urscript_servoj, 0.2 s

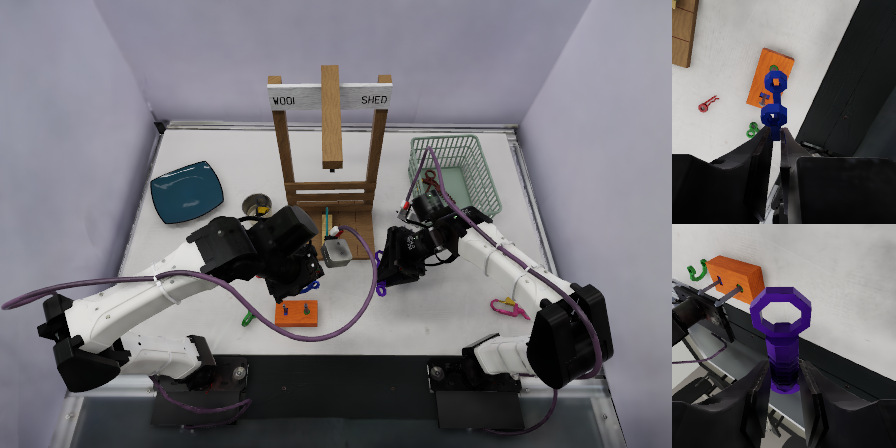R joints 26 77 56 -49 -31 36, 182 -98 140, 3 59 -81, -7 -81 -59, 21. L joints -60 72 77 -69 5 8, 123 83 226, 16 -43 -89, -93 -36 1, 6. Camera -165 14 956, 51 -1 -86, 0 -100 1
servoj([0.4471, 1.3507, 0.9740, -0.8589, -0.5429, 0.6228]) # right
rq_move(190) # right
servoj([-1.0400, 1.2493, 1.3470, -1.2026, 0.0803, 0.1462]) # left
rq_move(237) # left

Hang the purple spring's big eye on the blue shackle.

servoj([0.5601, 1.3078, 0.9605, -0.7075, -0.7397, 0.3686]) # right
rq_move(255) # right
servoj([-1.0400, 1.2501, 1.3470, -1.2026, 0.0803, 0.1462]) # left
rq_move(255) # left
